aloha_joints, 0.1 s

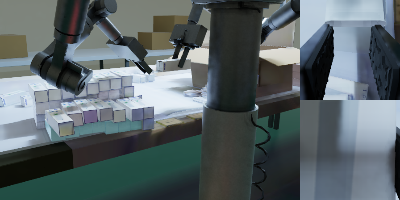R joints 154 -72 -126 -89 74 110 -36, 436 -151 198, -1 42 -91, 100 2 0, 43. L joints -118 -86 143 -110 -46 79 22, 434 8 185, 1 -71 -70, -100 -1 -1, 23. Camera -590 691 370, 80 -55 -24, -56 -83 0
[-2.053, -1.503, 2.497, -1.912, -0.799, 1.376, 0.380, 0.24, 2.680, -1.252, -2.208, -1.547, 1.298, 1.911, -0.635, 0.46]

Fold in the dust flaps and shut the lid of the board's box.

[-2.055, -1.527, 2.506, -1.889, -0.789, 1.375, 0.377, 0.24, 2.679, -1.253, -2.205, -1.547, 1.296, 1.913, -0.637, 0.43]
